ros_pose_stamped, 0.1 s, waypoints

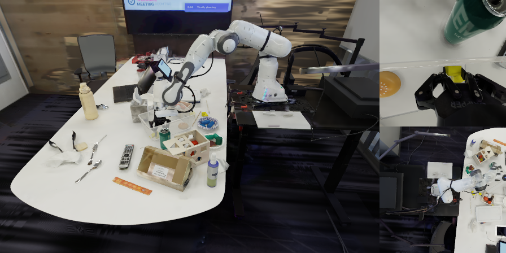R 671 241 23, 4 26 -97, 84 52 17, 48. Camera 416 1377 838, 5 -83 -55, -100 -5 0
pose: {position: {x: 0.6710, y: 0.2411, z: 0.0231}, orientation: {x: -0.475, y: -0.870, z: -0.123, w: 0.043}}
gripper: {position: 0.0476}

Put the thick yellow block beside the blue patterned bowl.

pose: {position: {x: 0.6704, y: 0.2405, z: 0.0254}, orientation: {x: -0.475, y: -0.871, z: -0.122, w: 0.042}}
gripper: {position: 0.0078}
